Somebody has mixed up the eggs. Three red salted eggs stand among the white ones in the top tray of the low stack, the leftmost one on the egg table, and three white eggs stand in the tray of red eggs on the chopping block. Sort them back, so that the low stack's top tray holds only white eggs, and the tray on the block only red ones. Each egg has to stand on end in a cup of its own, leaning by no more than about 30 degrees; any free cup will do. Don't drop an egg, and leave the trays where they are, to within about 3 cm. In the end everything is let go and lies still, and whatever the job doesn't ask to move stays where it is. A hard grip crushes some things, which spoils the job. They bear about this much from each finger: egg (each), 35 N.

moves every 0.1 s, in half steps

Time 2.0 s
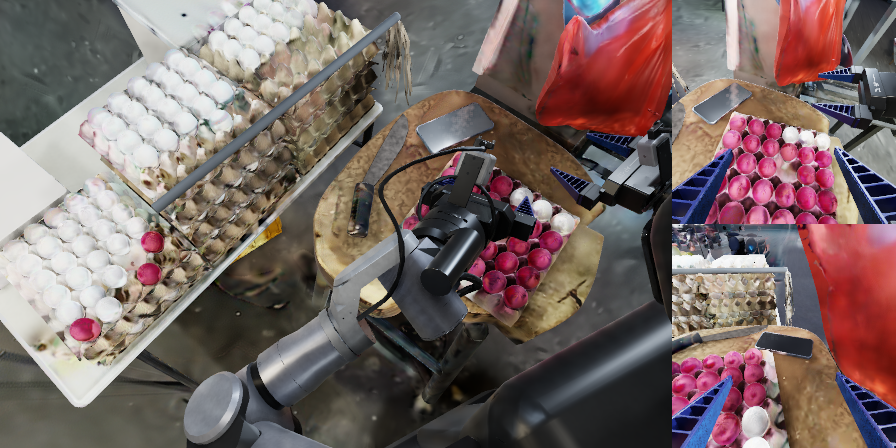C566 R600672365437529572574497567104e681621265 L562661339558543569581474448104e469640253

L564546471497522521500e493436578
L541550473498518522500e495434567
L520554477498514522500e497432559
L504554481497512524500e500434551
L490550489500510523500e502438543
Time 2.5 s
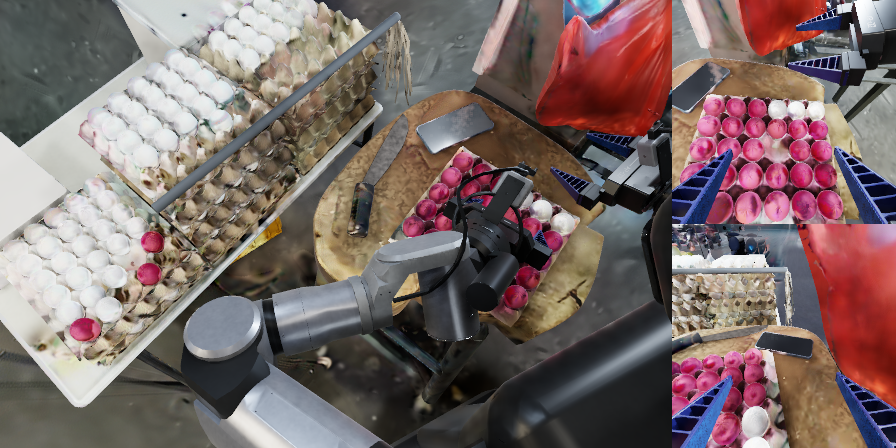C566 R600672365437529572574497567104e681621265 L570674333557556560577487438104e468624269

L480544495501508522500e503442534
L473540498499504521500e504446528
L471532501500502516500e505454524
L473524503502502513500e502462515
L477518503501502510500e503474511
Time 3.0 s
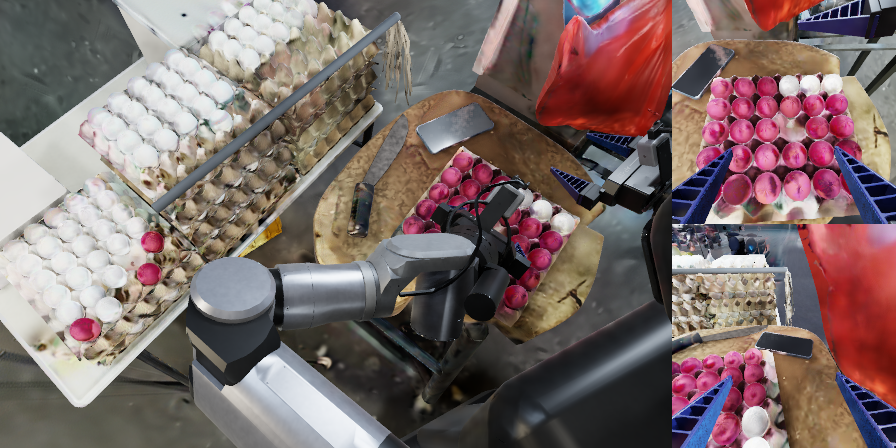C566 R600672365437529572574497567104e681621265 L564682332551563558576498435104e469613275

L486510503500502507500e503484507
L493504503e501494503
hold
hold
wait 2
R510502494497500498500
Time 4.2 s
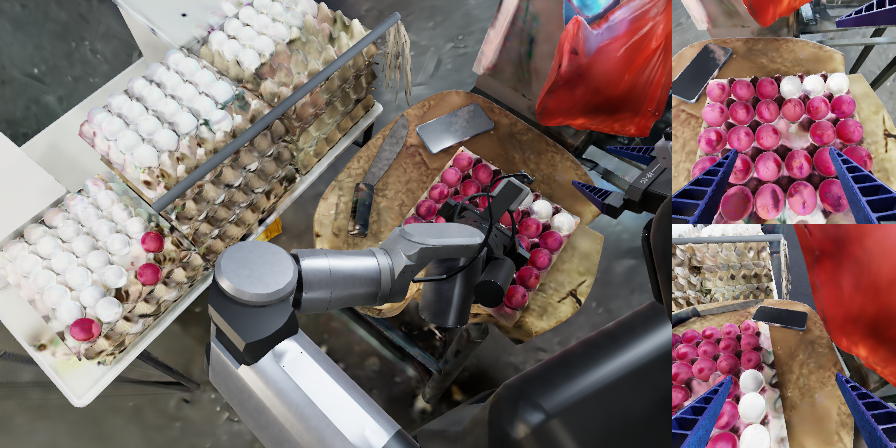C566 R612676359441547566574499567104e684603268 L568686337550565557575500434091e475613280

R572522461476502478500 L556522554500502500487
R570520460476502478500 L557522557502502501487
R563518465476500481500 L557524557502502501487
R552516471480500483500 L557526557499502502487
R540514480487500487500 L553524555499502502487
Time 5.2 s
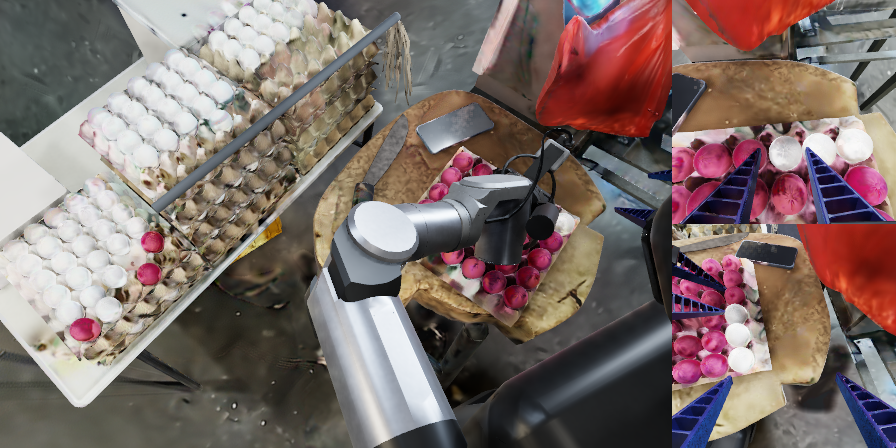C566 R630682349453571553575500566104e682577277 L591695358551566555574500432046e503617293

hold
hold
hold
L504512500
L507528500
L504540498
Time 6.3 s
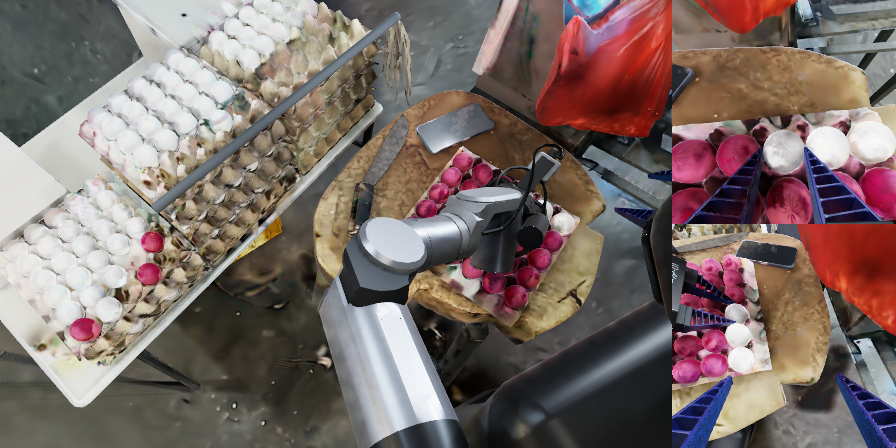C566 R630682349453571553575500566104e682577277 L591705359551565556574500432042e507624291

L500506496500500500487
L500506496500500500494
L499498497499500502487
L501492498499500502494
L501494498500500500494e497502498
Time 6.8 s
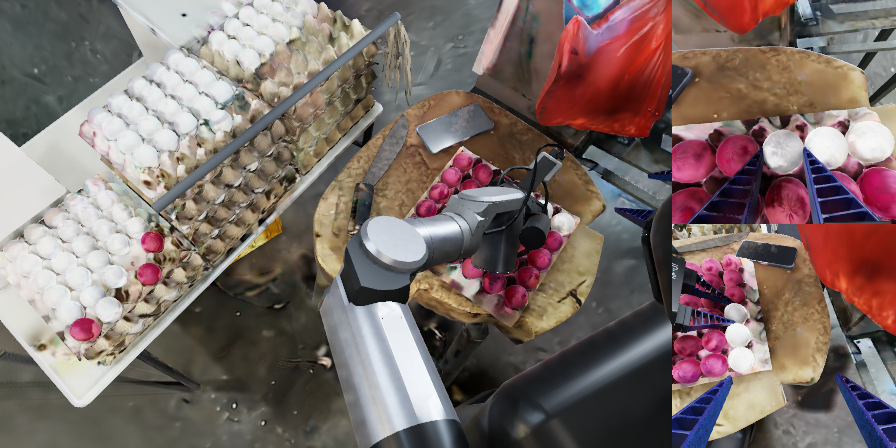C566 R630682349453571553575500566104e682577277 L592705358551566556573500432040e507624291

L500496500500500500494e495506497
L498500499498498499504
hold
hold
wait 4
L500484500
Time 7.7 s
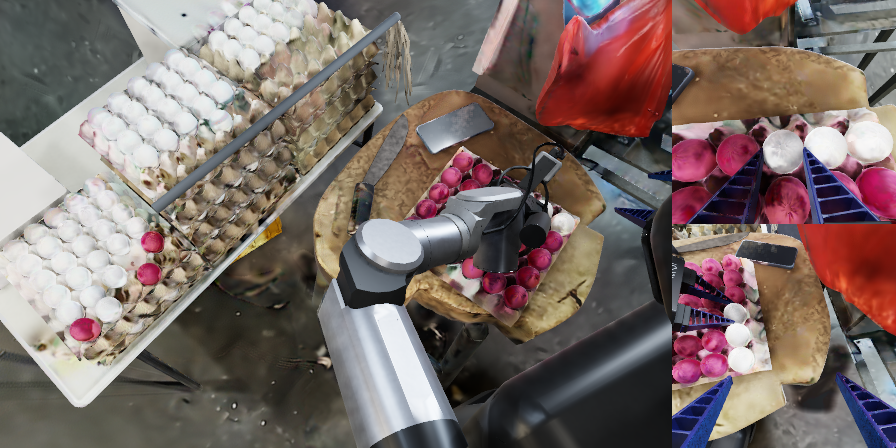C566 R630682349453571553575500566104e682577277 L591704358551566555574500433040e506624291

L500468500
L502442501
L502430501
L484428495
L465438488502498501500
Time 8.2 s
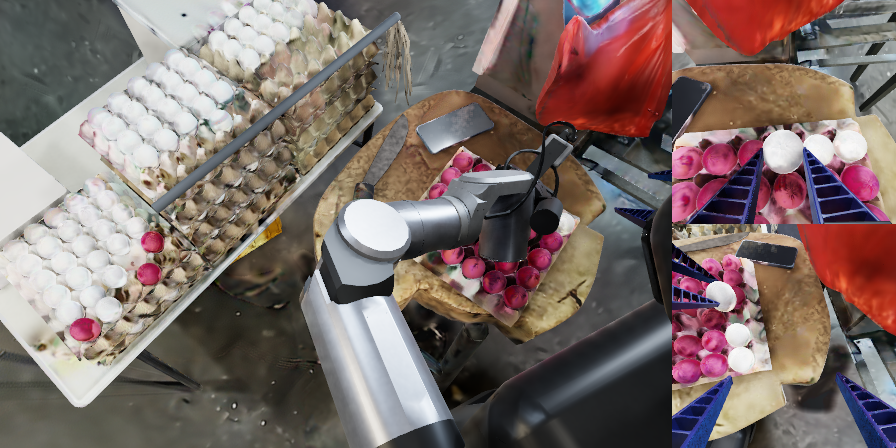C566 R630682349453571553575500566104e682577277 L588690358550566556574500433040e499615292

L427466478502494501500
L406486467501494498500
L379504461498490499500
L374504458498490499500
L371506456498488499500
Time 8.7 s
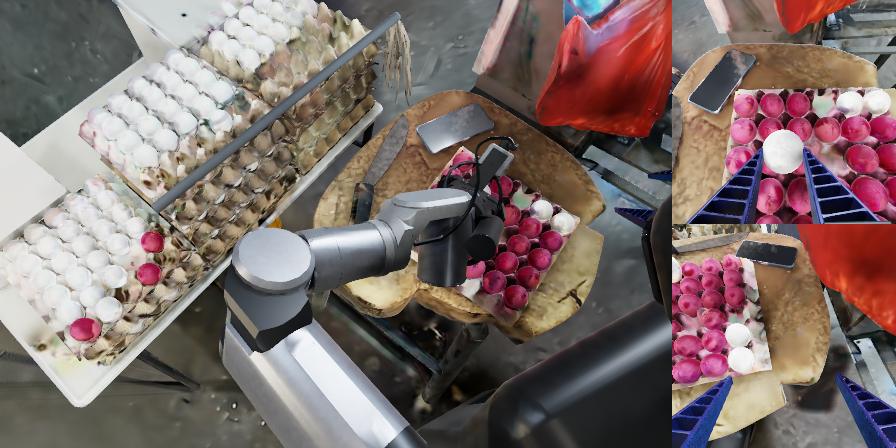C566 R630682349453571553575500566104e682577277 L560687351545565561580501440040e476612280

L373506455498488499500
L373504455498484499500
L372502457498480499500
R488504500500498500494 L372502457498476499500
R476510502498496499494 L371502458500472500500
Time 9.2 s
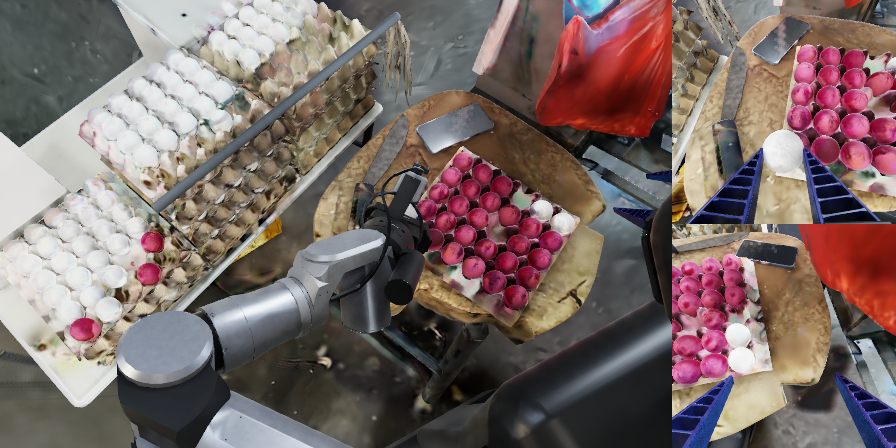C566 R629682349453571553575499567100e683578278 L525687340533565568590500456040e457609258

R455518501498492499487 L371500458500468500500
R442522503498488499487 L369500457498464499500
R435524503497486501487 L370500460498460499500
R437524504498488499487 L370500460500458500500
R440526504498488499487 L370500460500458500500
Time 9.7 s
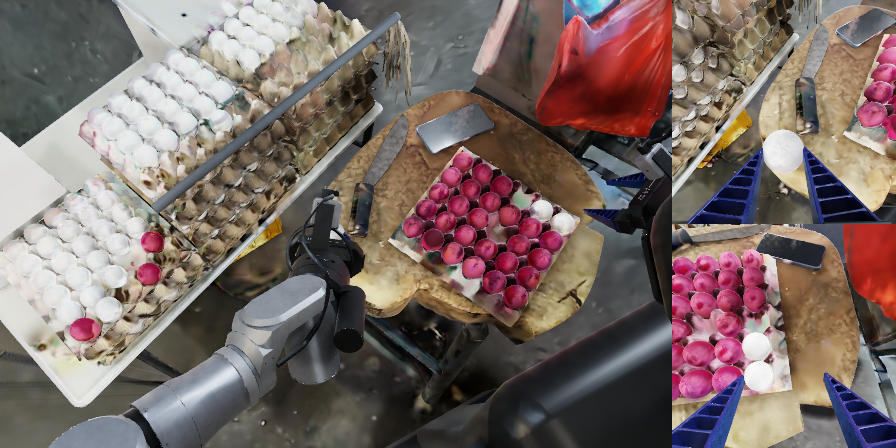C566 R615689350450573547568499574077e684588286 L491687330508565575599500490040e449605236

R435526503497488501487 L368500459498456499500
R440526504497488498487 L367500461500456500500
R441524505499488497487 L367498461499458502500
R454518503498490499487 L363500460499458502500
R466514503498494499487 L359498463500456500500
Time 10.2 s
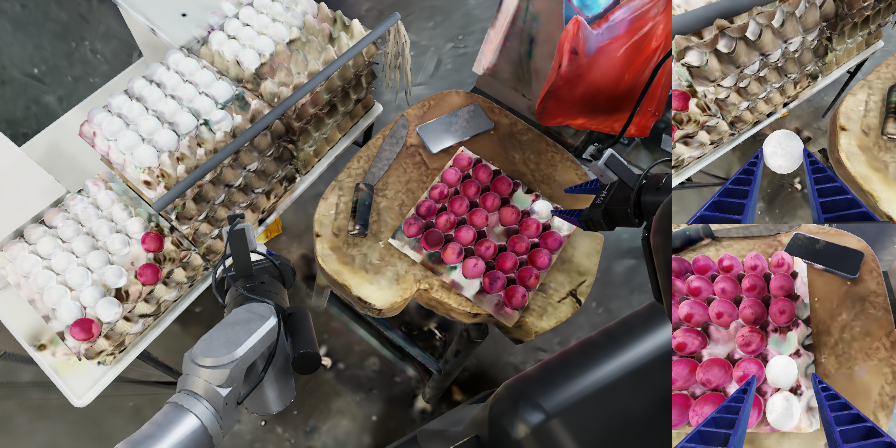C566 R601694351446574540560500580053e682597297 L456686320479566572596499529040e448599223

R486508503498498499488 L360500461499456502500
R495502501500500500493 L359500463499456502500
L361502468500458500500
L357502471499458502500
L362502478501462503500
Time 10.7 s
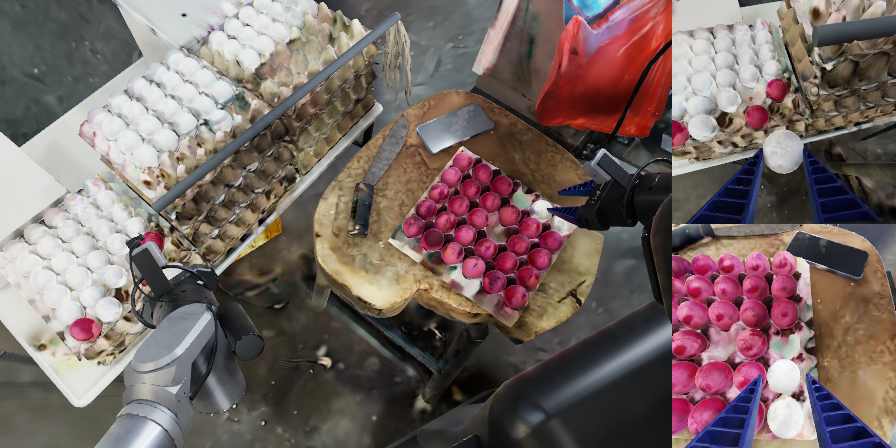C566 R600695351447574540560500580045e682599299 L421687312453566559578500562040e449596221

L367502486502464501500
L388504492500470500500
L404502497499476502500
L436504502500486500500
L452502502502490501500
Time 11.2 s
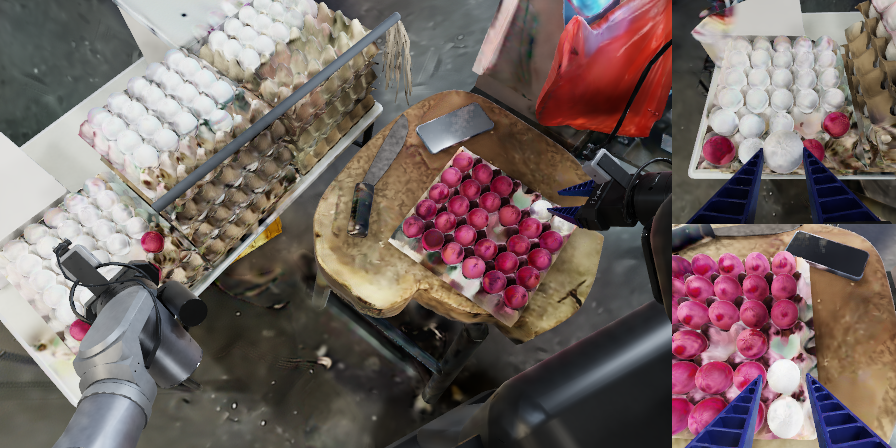C566 R600695351447574540560500580045e682599299 L397688310441566547563500578040e448599226

L477502500
L493502500
hold
hold
R500510500 L502514501
R500520500 L501526503
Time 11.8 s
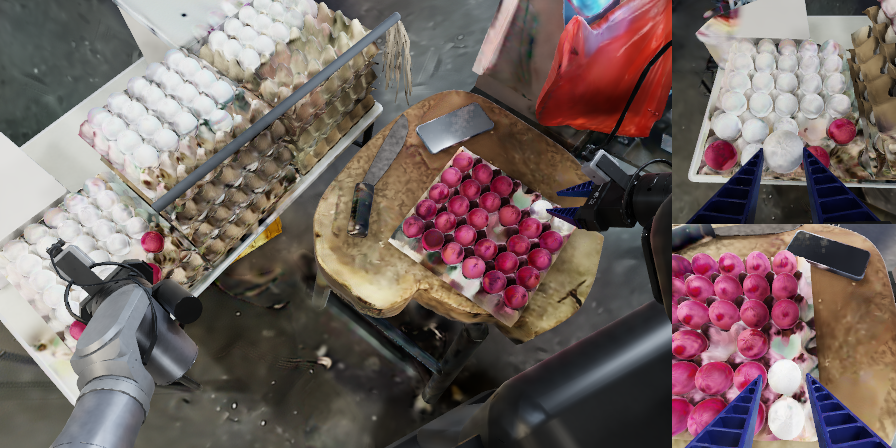C566 R600696351446574540560500580045e682601299 L396689310440565547562500578040e448601227

R501530503 L502544501
R499534502 L500554500
R500534500 L501560498
R502532501 L499558497
R502526501 L498550499
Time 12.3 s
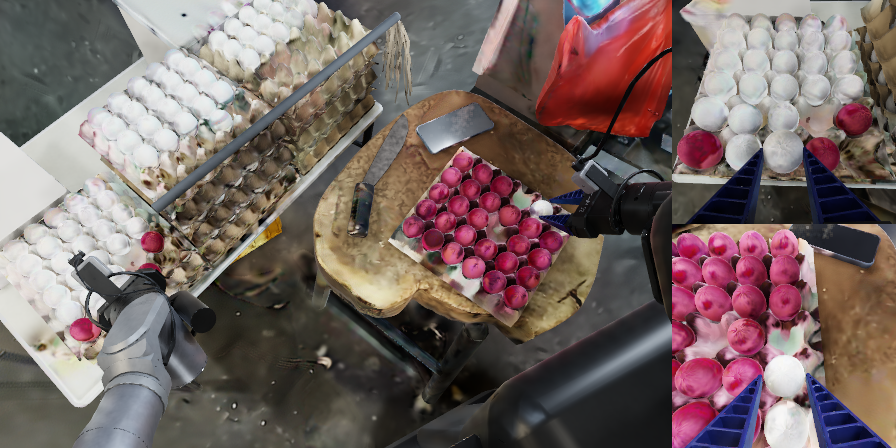C566 R600704351447575540560500580045e681608298 L396703311441565547562500578040e449610231

R501520503 L498544499
R499512502 L498532499
R500506500 L499524497
R501502498500500500494 L497512501
R501502498500500500494 L500506500
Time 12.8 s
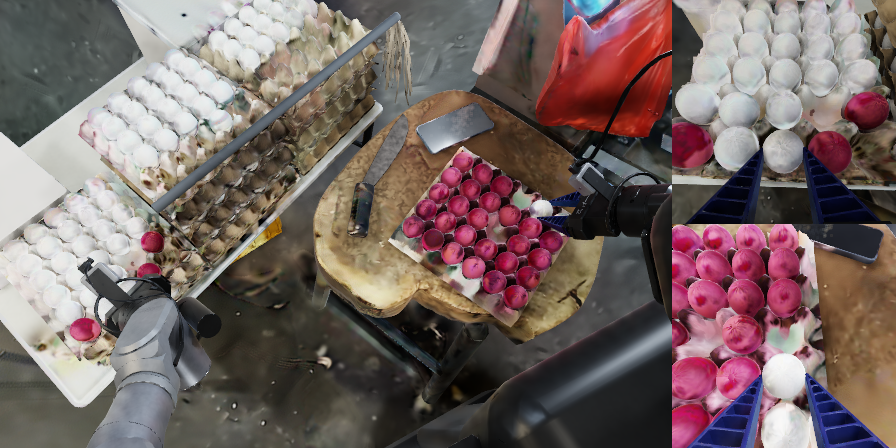C566 R599706351447574540560500580042e681611297 L396709310440565547562500579040e450615232

R500496500500500500487 L500504500500500500514
R500488500500500500494 L502504501500500500505
R499490502500500500494
R501496503500500500494 L501504498
R502498501500500500504 L501504498
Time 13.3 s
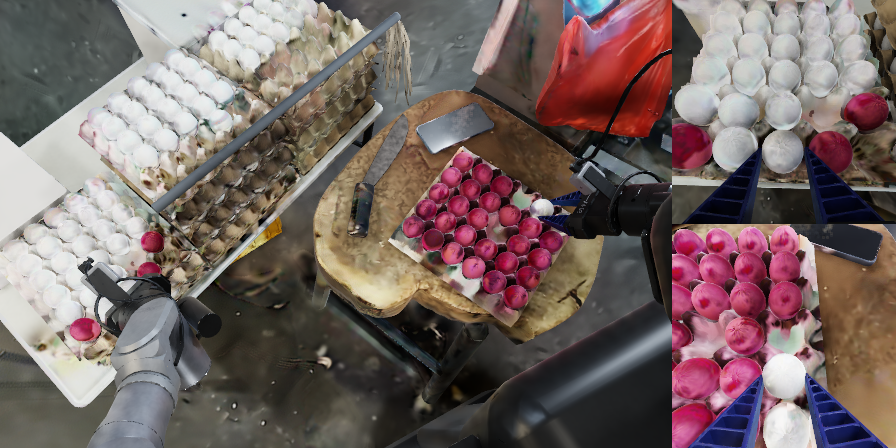C566 R599705351447574540560500580041e681609298 L396708311440565547562500579044e450615232

L501504498
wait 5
R500488500
R500476500
R499456502 L501488498
R500444500 L501474498
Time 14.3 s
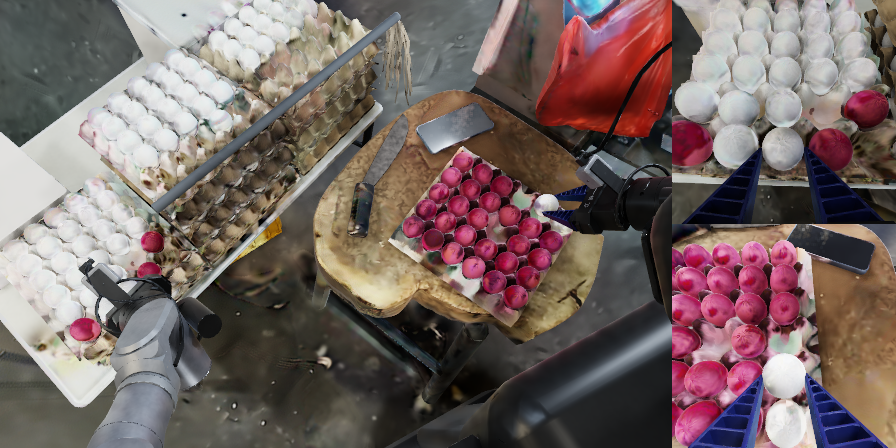C566 R599698351446574540560500580041e681603299 L396708310441566547562500579044e450614232

R492440505 L503450507498500499509
R488440509 L506436513499502497508
R472462523 L523454535499504495496
R459486534 L538482550493506491493
R464498530 L538496550493506491500
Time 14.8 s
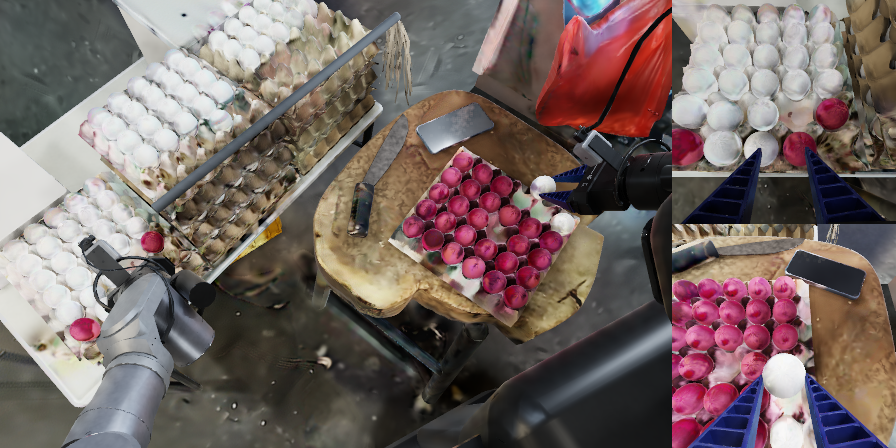C566 R593689356446574540560500580041e679596305 L402700317446571545564500577045e449607234

R475502522 L519492535498504496500
R487504511 L506494513
R495502504 L501496505
L499496502
L499496502
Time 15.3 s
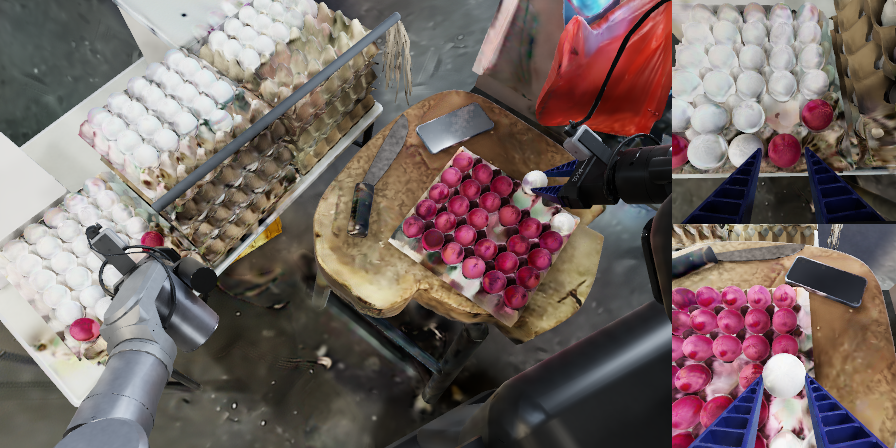C566 R591689358446574540560500580041e678599308 L404700319447572546565500576045e449607237

L499496502
L498496503
L498496503
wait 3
R502514501 L498512499
R502528501 L498526499
R503544499 L501538498
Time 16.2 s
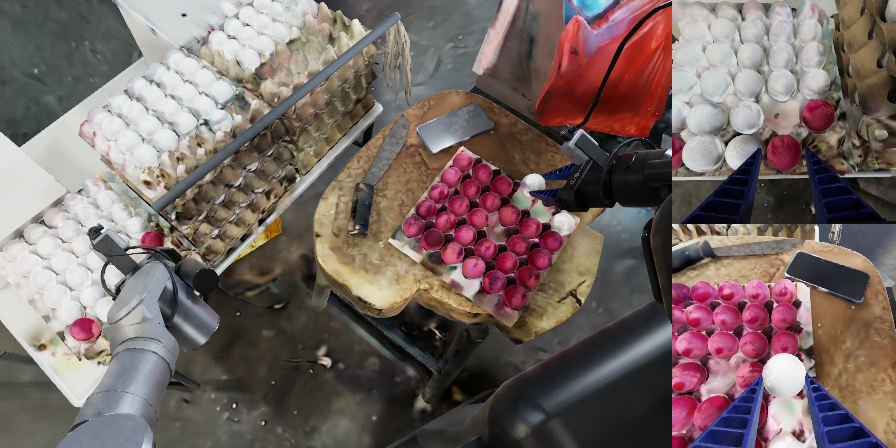C566 R591693358446574540560500580041e678604307 L403703320447572546565500576045e450609238

R502554501 L499540497
R502554501 L499534497
R500548500 L499528497
R500536500 L501516498
R500526500 L501508498
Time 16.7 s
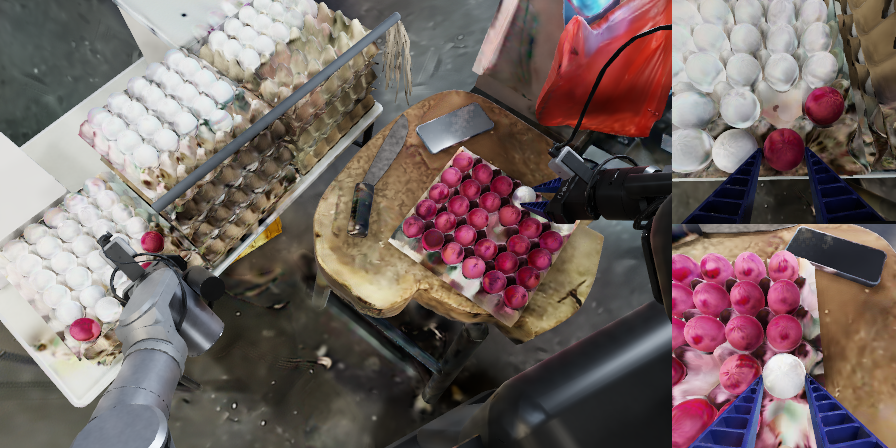C566 R591705358447575540560500580041e677615305 L403709319447572545565500576045e451614239

R499512502 L500502500500500500494
R499504502 L500502500500500500494
R500500500500500500514 L500496500500500500487
L497490501500500500487
L497490501500500500494
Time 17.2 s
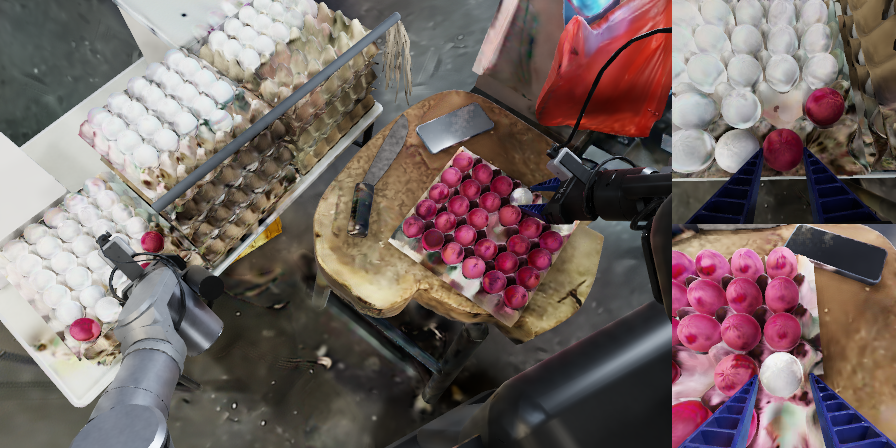C566 R591706358447575540560500580052e677616305 L403708320447572545565500576041e451613239

R498500499499500502493 L499494502500500500494
R497500498499500502494 L503500499500500500494
R498500499500498500495 L500498500500500500504
hold
hold
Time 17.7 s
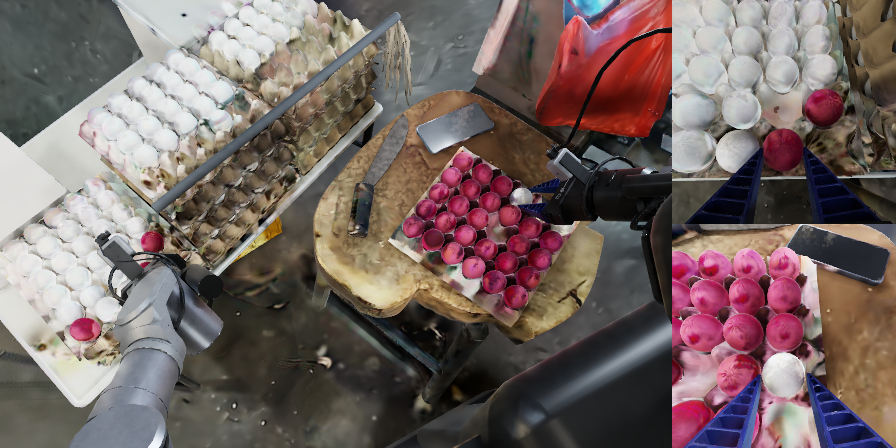C566 R591706358446574540559500580046e677615305 L403708319447572545565500576041e451612239

hold
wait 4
R500484500 L500484500
R500470500 L500468500
R502446501 L502444501
R504432498 L504432500
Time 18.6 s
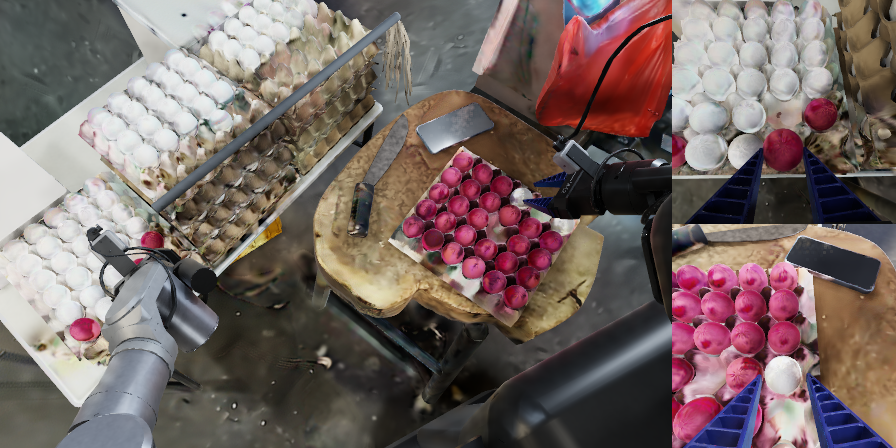C566 R591698358446575539560500580046e678608305 L403700319447572545565500576041e450607236

R527436493502504501500 L520430493500506500500
R549446487502508501500 L538436483500510500500
R578464479502512501500 L577458472500522500500
R593472474503514502500 L609476469500532500500
R611478473502518501500 L638496480499540497500
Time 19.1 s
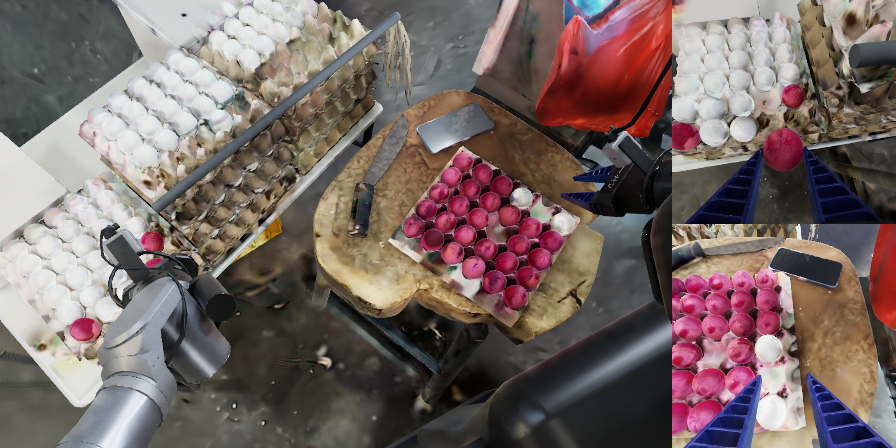C566 R607687354448572546566500575046e682590294 L419688314455571554577501563041e448596225

R615476475502518501500 L646500496499546497500
R601478479502516501500 L650504510499548497500
R590482481502514501500 L648504518498548499500
R566488486502510501500 L647504522498548499500
R547492491501508498500 L647504527501548498500
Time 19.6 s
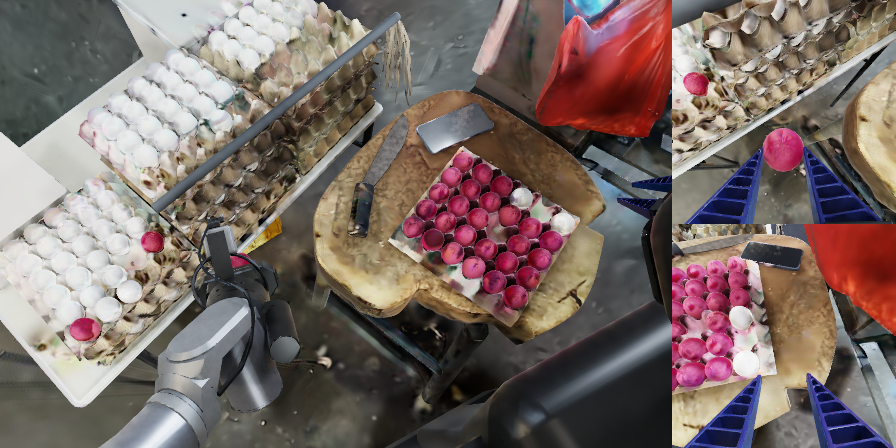C566 R628682349452571552574501567046e683578278 L456688318482572567597501525041e449595224

R523496497 L646502529501548498500
R509498501 L647502527500548500500
L647500527501546498500
L645502526499546497500
L644502528498546499500
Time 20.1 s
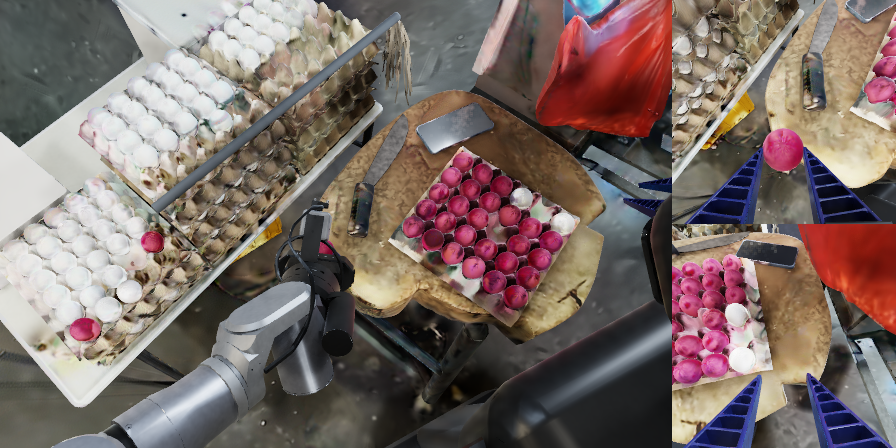C566 R630682349453571553575500566046e682576277 L493689324512572568598500483041e449601236

L641500528500544500500
L640500527501538498500
L638500526500534500500
L638502526500530500500
L639500529502526501500
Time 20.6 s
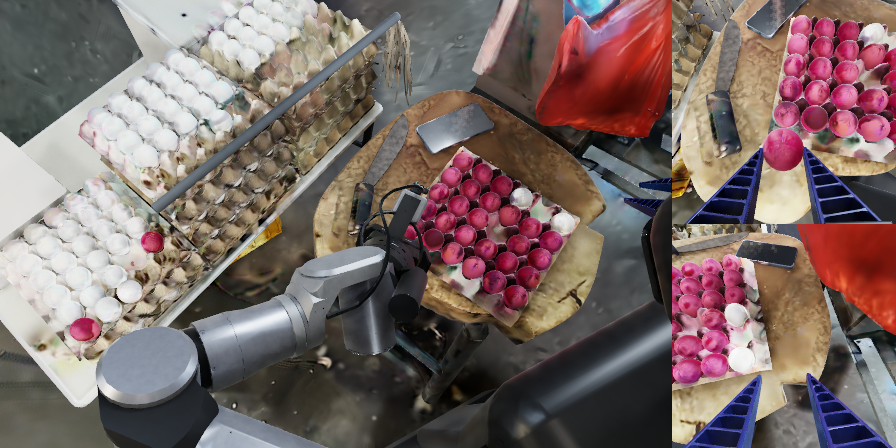C566 R630682349453571553575500566046e682576277 L530689331533572561588500452041e457608258

L637502528502522501500
L639500529500518500500
L633500530500514500500
L629498530502512501500
L608500525502508501500
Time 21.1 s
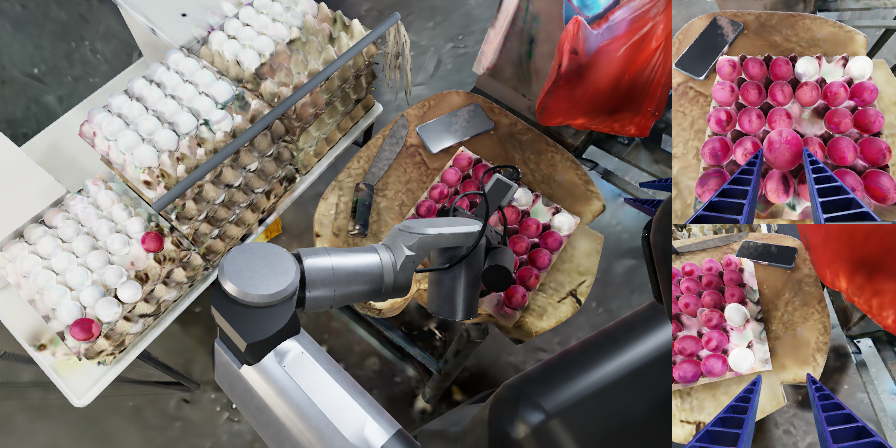C566 R630682349453571553575500566046e682576277 L564690337542572555580500440041e476615280

L592498522501506498500
L560500517
L541498513500502500500
L521500508
L509498505
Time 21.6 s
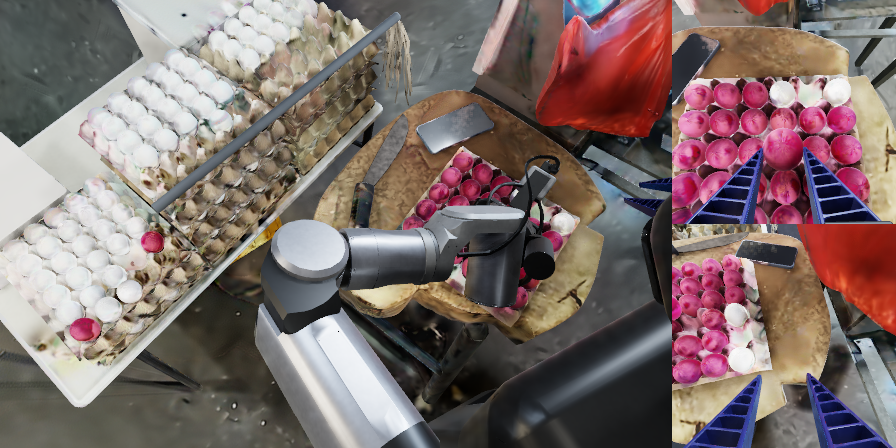C566 R630682349453571553575500566046e682576277 L576690340543572554578500438041e487617287

hold
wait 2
L500512500
L500526500
L499548497
L499560497
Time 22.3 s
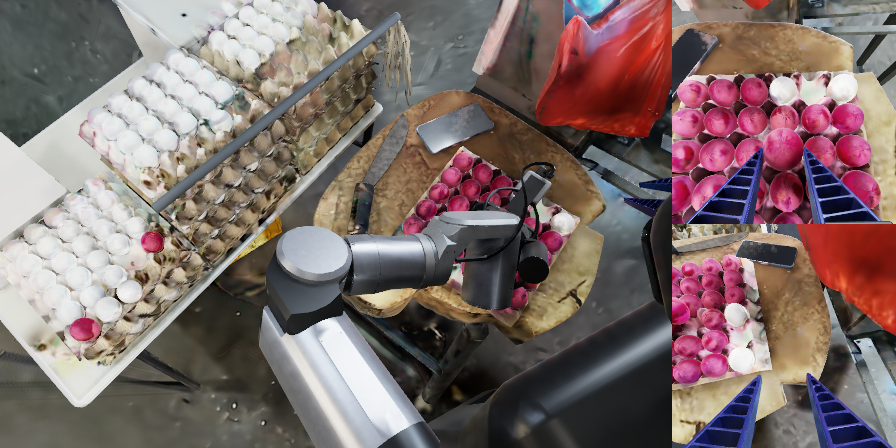C566 R630682349453571553575500566046e682576277 L577696340543572555578500438041e488621286

L498560496
L499552497
L501538498
L499530497
L501516498
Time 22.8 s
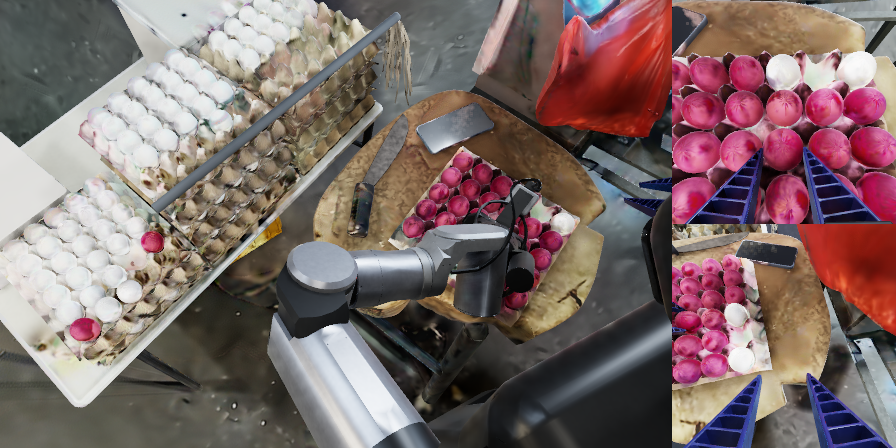C566 R630682349453571553575500566046e682576277 L576705340543572555578500438041e489627284

L502508497
L499504497500502500514
L499504497500502500505
L498504499
L498504499
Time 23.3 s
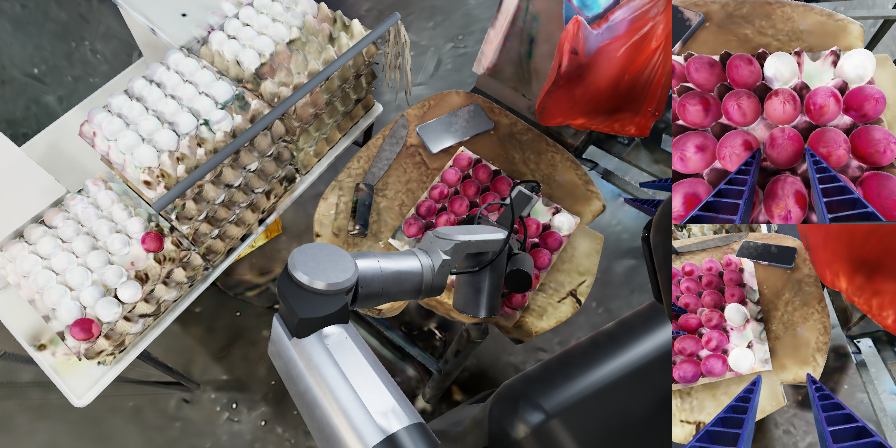C566 R630682349453571553575500566046e682576277 L577706340544572554578500437046e489627284

hold
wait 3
L500484500
L500470500
L506444506501500498506
L508430510501500498506
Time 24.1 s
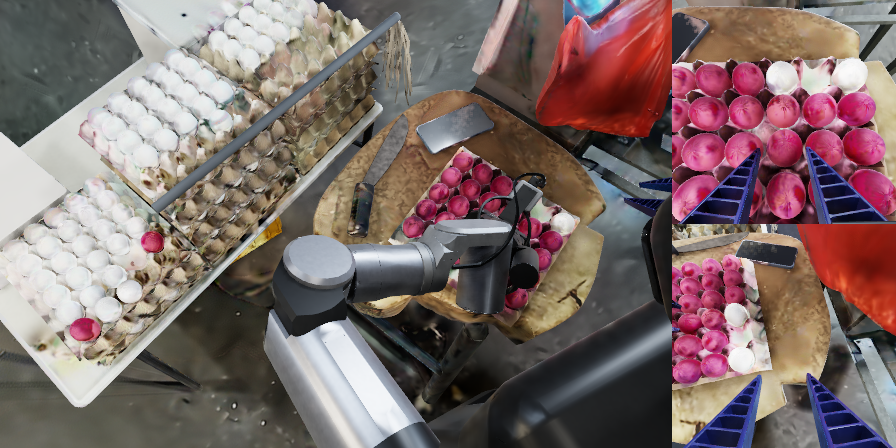C566 R630682349453571553575500566046e682576277 L577699340544572554578500438049e490624286

L532450540507504497496
L553480567509508493493
L555498572506508494495
L547498574508504495500
L536500554507504497500
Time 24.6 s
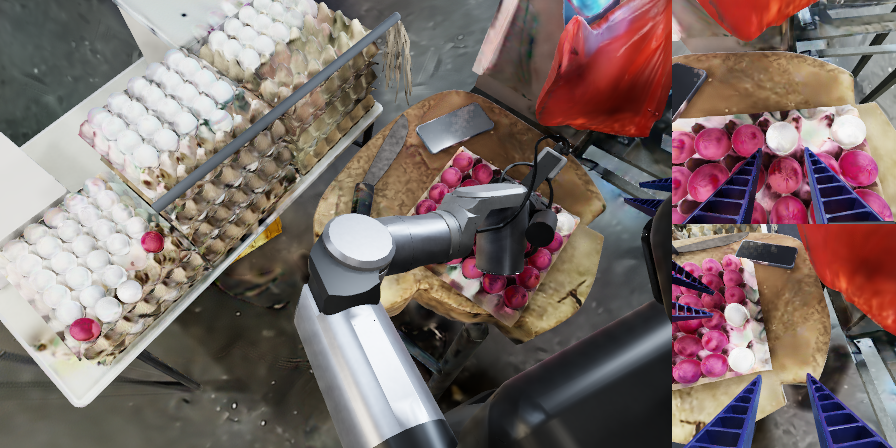C566 R630682349453571553575500566046e682576277 L589695355550567555574500433044e499621290

L522502537504502498500
L509500520
L504498505
hold
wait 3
L504512498
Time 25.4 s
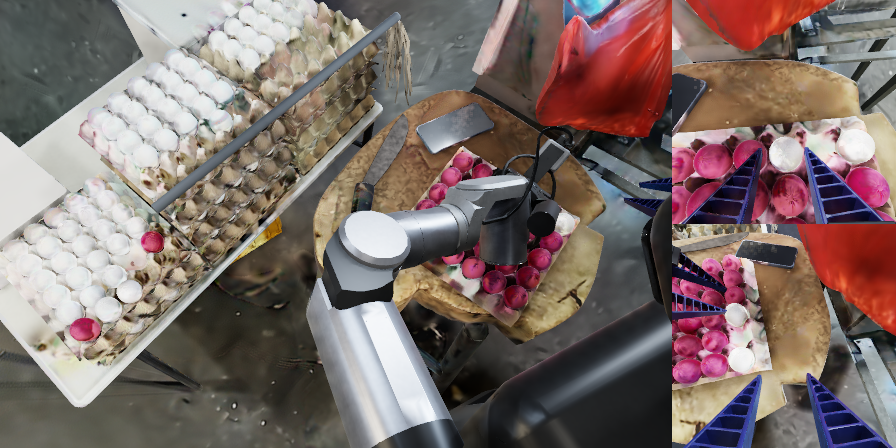C566 R630682349453571553575500566046e682576277 L591696358551565556574500432044e503622291

L505526499
L501540498
L500542500
L498536499
L498530499
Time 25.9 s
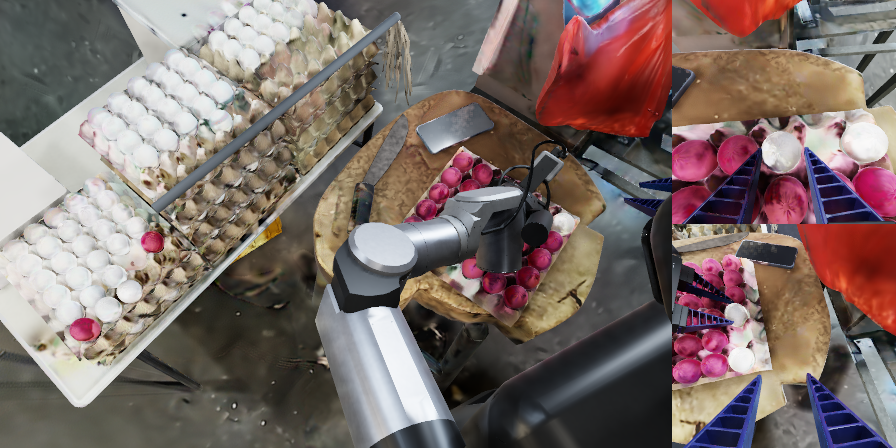C566 R630682349453571553575500566046e682576277 L592704358551565556574500432044e505626290

L497518501
L500510500
L500504500500500500494
L500502500500500500494
L501496498500502500487
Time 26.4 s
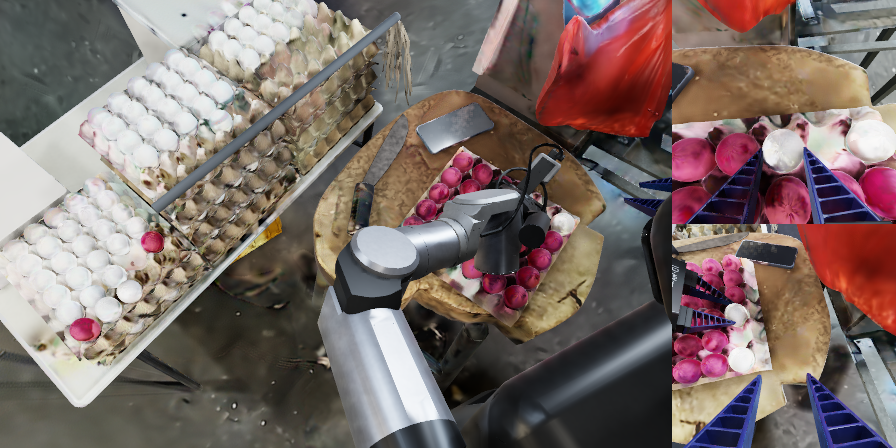C566 R630682349453571553575500566046e682576277 L591705358551566556574500433041e506628289

L503490499500502500487
L503492499500500500487
L500496500500500500494
L499498502500500500494
L499498502500500500494
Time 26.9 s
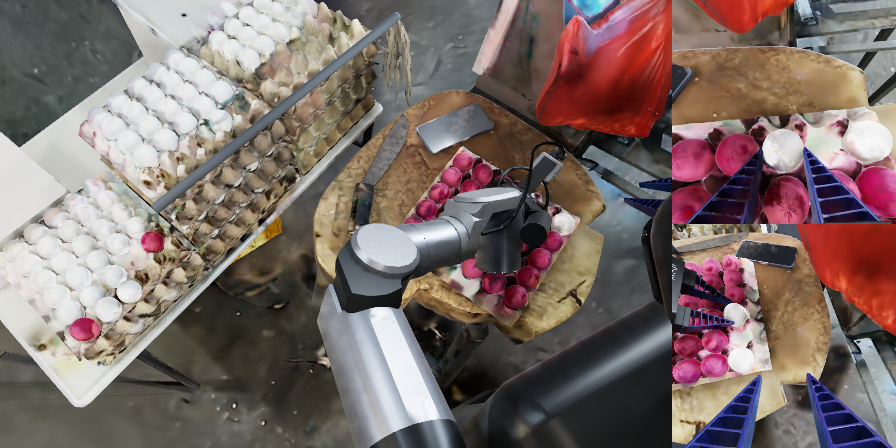C566 R630682349453571553575500566046e682576277 L592705358551566555574500432041e506627290

L499498502501500498504
hold
L500484500
L502468501
L501444503
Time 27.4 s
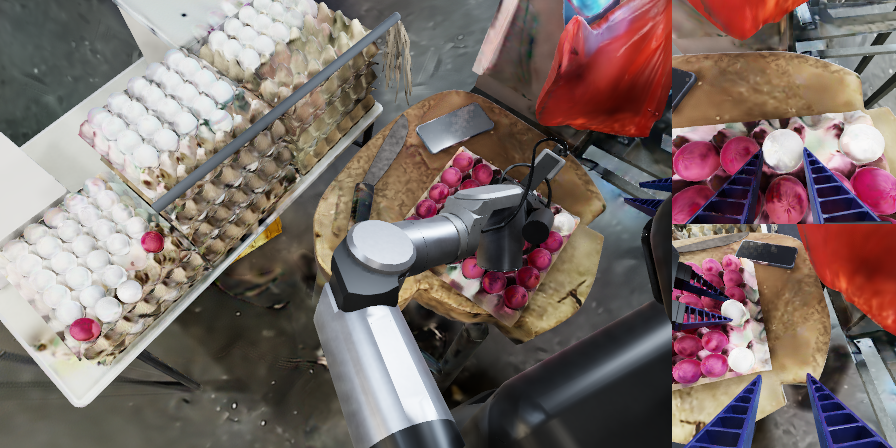C566 R630682349453571553575500566046e682576277 L592700358551566555574500432041e504624290

L499432502
L485430498
L467436492500498500500
L431462482500494500500
L410482472500492500500
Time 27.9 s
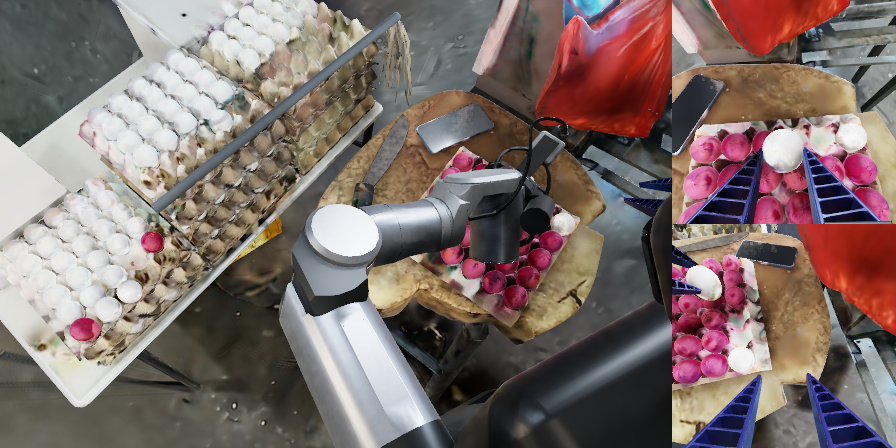C566 R630682349453571553575500566046e682576277 L581687356549565557576500435041e492615289

L383502463500490500500
L379502461500492500500
L373504459498488499500
L376502459500488500500
L374504458500486500500
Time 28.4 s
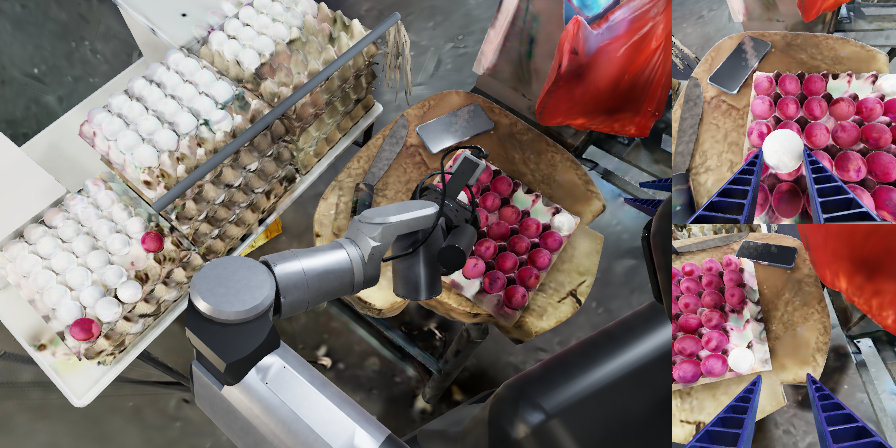C566 R630682349453571553575500566046e682576277 L548687347543566562582501443041e468613273

L373504459498482499500
L373504459498476499500
L376500461501474498500
R488508497500496500506 L375500460501470498500
R476516493498494499506 L372500461500468500500
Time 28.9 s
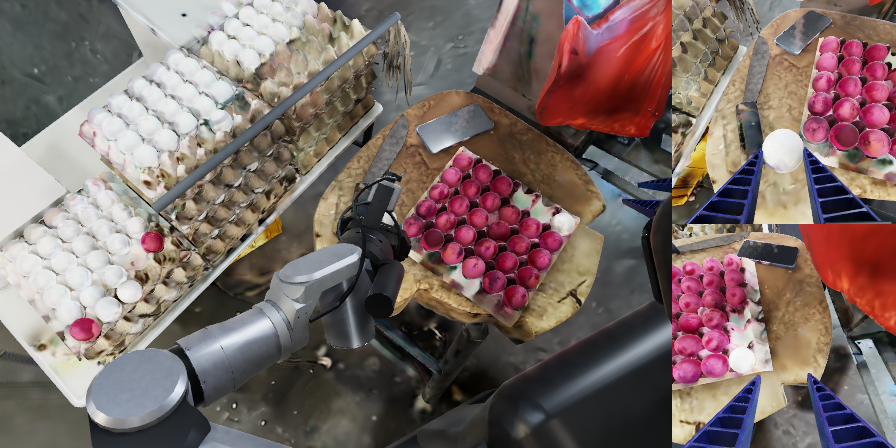C566 R629683349453571552574500567049e683578278 L515687337527565571593500464041e453609249

R459526490497490498496 L372500461500464500500
R449530488498486499493 L369500462500460500500
R444532488498484499495 L370500460500458500500
R447534487497484498500 L369498462499458502500
R447532487497484498500 L369500462499460502500
